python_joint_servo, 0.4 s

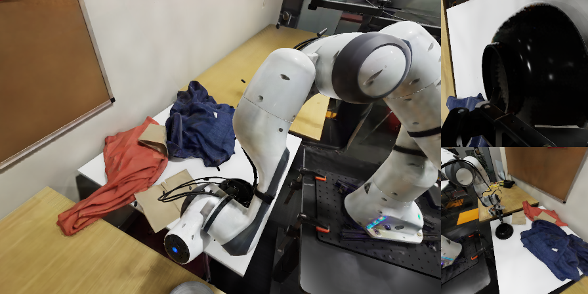R joints 6 55 24 -104 -55 96 80, 439 78 45, -22 -79 -57, 15 55 -82, 87. Camera 408 506 719, 15 -71 -69, -96 -28 8
arm.servo_j([0.111, 0.954, 0.414, -1.822, -0.968, 1.675, 1.403])
arm.gripper.move(0.087)

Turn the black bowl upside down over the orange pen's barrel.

arm.servo_j([0.159, 0.958, 0.439, -1.764, -0.953, 1.626, 1.380])
arm.gripper.move(0.088)
